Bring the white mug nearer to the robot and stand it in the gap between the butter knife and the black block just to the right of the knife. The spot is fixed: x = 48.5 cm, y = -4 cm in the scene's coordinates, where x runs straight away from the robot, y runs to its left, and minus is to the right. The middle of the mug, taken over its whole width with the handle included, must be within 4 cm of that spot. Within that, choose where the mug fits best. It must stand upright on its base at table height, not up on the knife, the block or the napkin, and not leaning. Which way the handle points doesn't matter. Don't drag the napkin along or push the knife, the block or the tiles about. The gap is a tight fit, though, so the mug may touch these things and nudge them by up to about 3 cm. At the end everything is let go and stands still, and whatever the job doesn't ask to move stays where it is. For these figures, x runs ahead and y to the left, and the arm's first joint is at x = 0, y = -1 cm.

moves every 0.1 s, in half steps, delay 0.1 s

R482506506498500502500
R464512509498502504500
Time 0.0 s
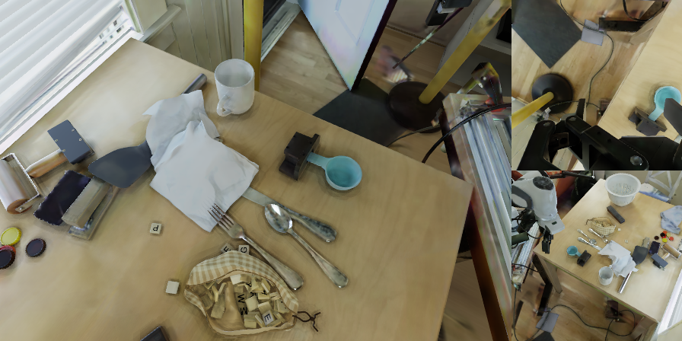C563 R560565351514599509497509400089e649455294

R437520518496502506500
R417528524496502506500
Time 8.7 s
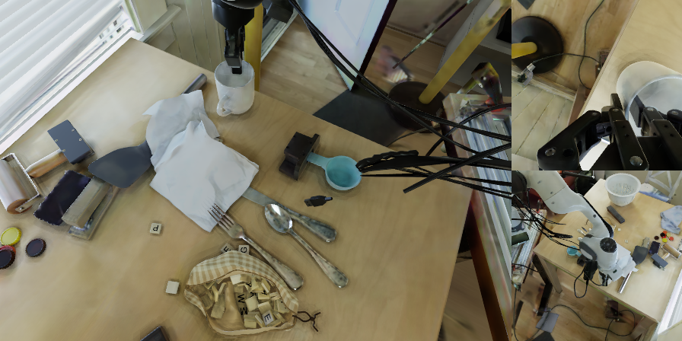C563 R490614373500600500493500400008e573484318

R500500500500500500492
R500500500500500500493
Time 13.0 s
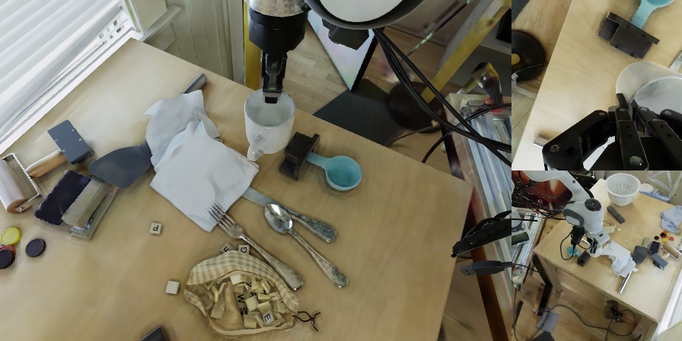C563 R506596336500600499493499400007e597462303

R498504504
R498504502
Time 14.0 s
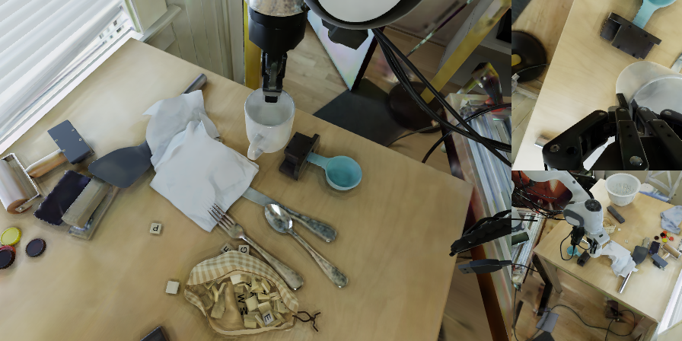C563 R506596336500600500492500400007e596462303

hold
hold
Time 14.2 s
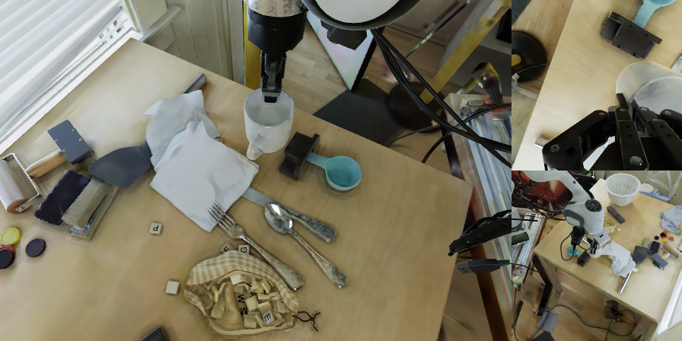C563 R506596337500600500492500400007e596462303

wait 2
R509500478
R517500460
R530502433
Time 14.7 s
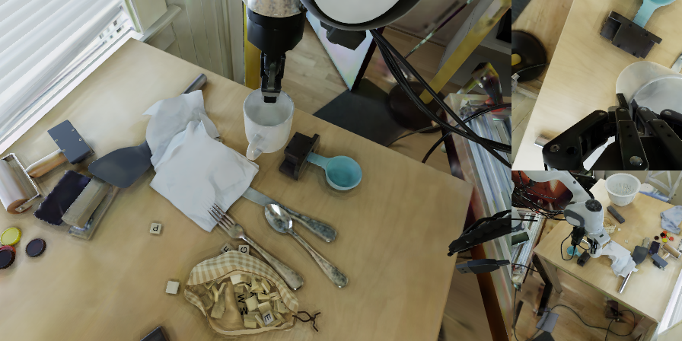C563 R506597335500600500493500400007e596462302

R540502413
R540496423
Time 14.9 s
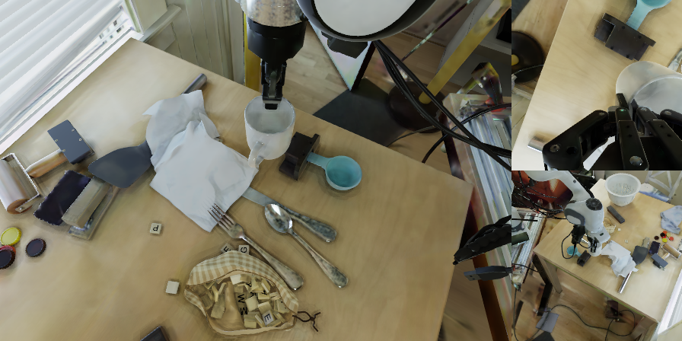C563 R507598332501600499493500400007e596462302

R544496419
R546498417
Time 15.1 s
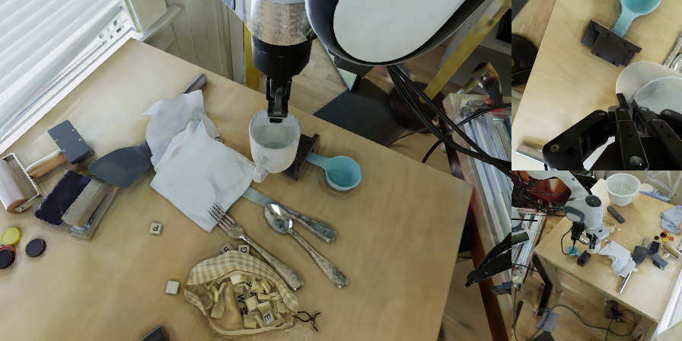C563 R509598326502600499494499400007e597461300

R542496433
R535520449
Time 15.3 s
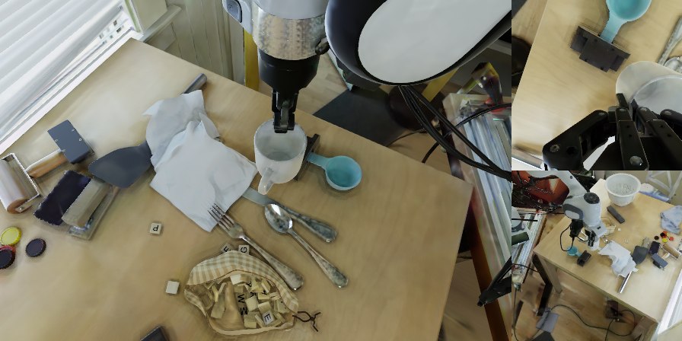C563 R511599321502600499494499400007e599460299

R529538469
R522536485
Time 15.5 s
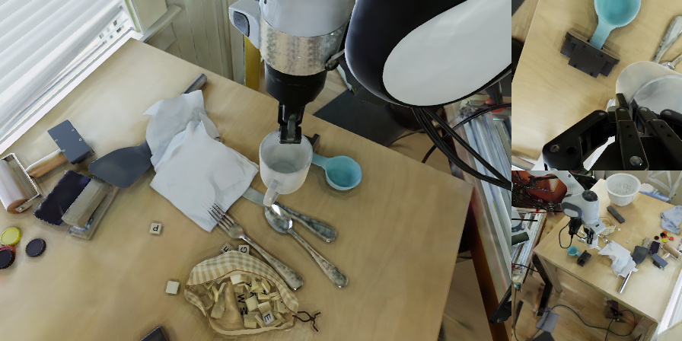C563 R513600317502600499494499400007e600460298

R520540497
R516540504
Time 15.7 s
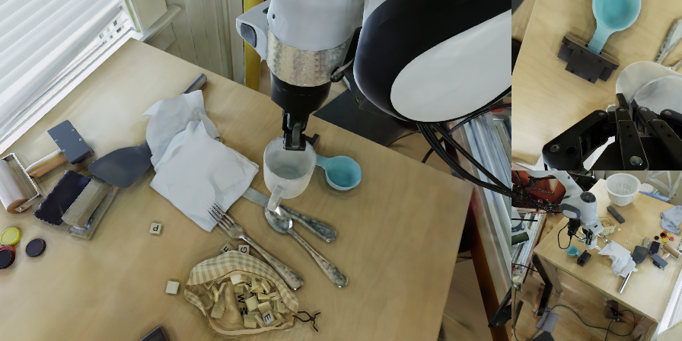C563 R514603317501600500494500400007e599460298

R512530504
R514528508
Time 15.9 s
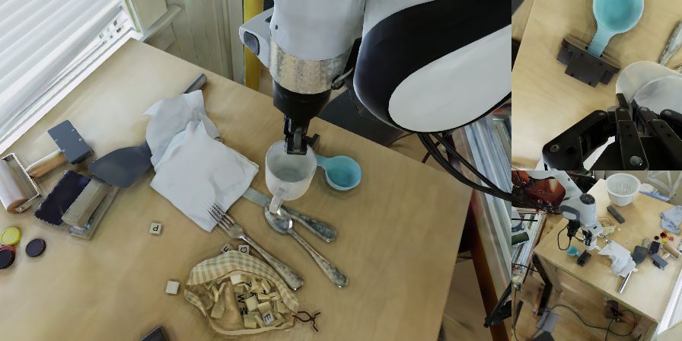C563 R515606317501600500494500400007e598461298

R514526510
R514522510
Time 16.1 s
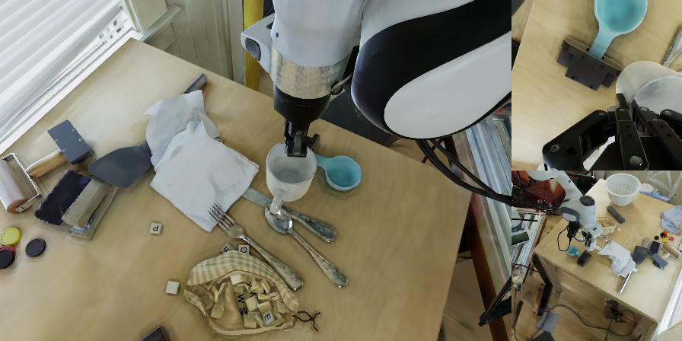C563 R515608317502600500494500400007e596462299

R512520508
R512520506
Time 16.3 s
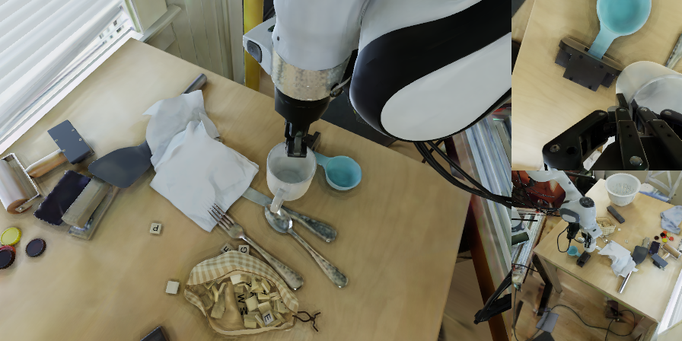C563 R516610318502600501493501400007e595462299

R510520504
R510516502
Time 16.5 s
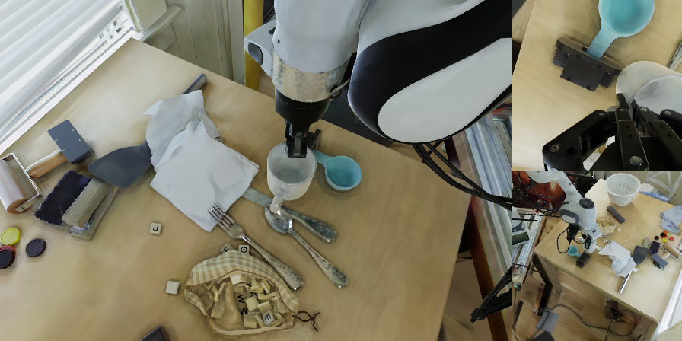C563 R516611319502600501493501400007e594463299

R510516500
R508518500
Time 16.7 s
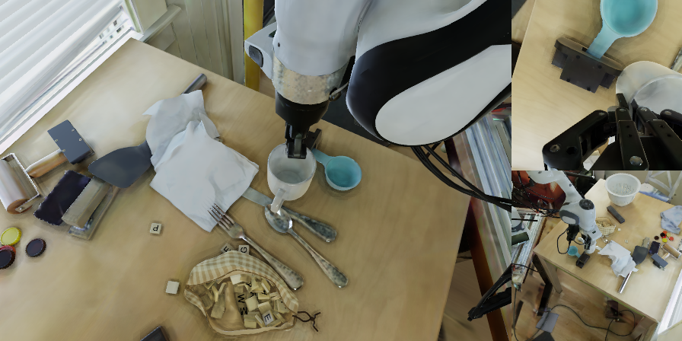C563 R516612319502600501493501400007e593463299

R508514498
R508510498
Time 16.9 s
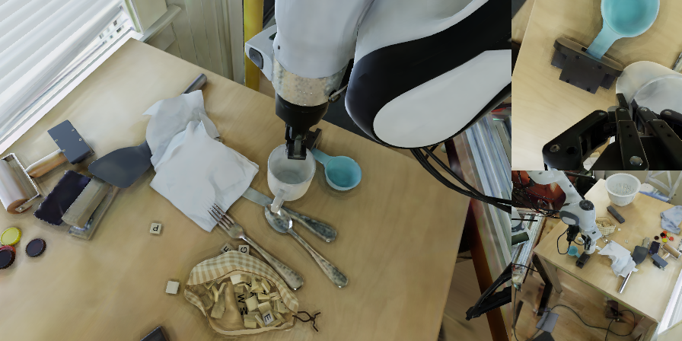C563 R516613319502600501493501400007e593463299

R508504498
R506502496
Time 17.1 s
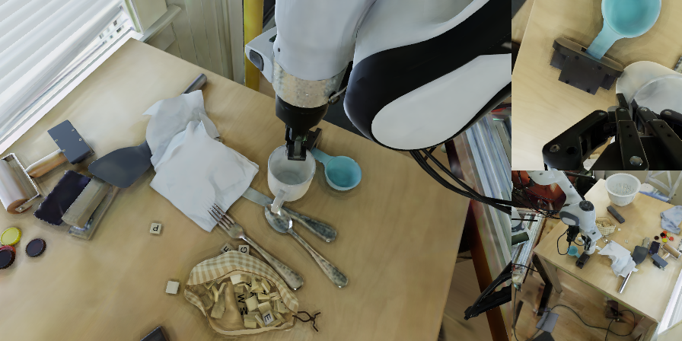C563 R516614319502600501493501400007e592464299

R508502496
R508502496
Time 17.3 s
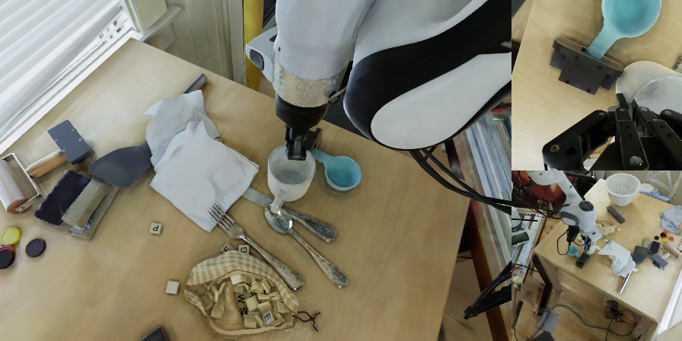C563 R516614320501600501493501400007e592464299

R508502496
R506500496
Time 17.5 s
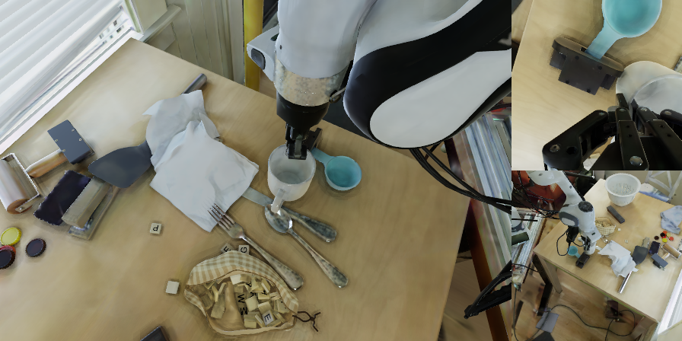C563 R516614320500600500493500400007e592464300

R506500494
R506500494
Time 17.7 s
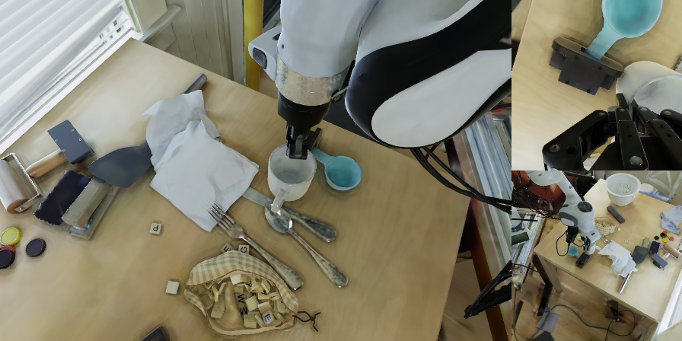C563 R516614320500600500493500400007e592464300

R506500494
R504500496
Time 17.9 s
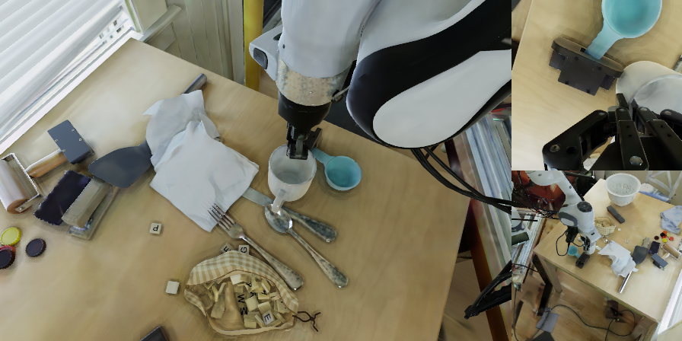C563 R517614320500600500493500400007e593463300

R504500498
hold
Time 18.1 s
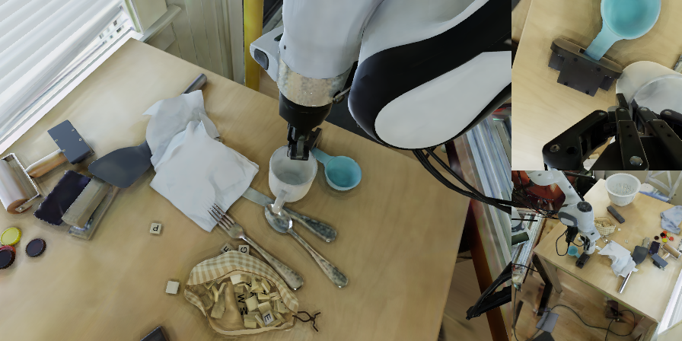C563 R517614319500600500493500400007e593463300

hold
R502500500500500498540
R502500500500500498540
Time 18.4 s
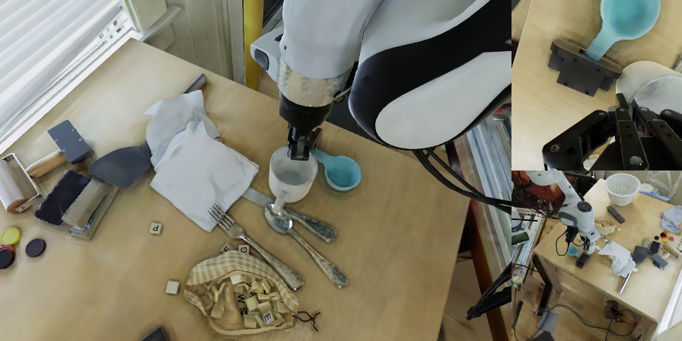C563 R517614319500600500493500400007e593463300

R500500500500500500540
R498498500502500500540
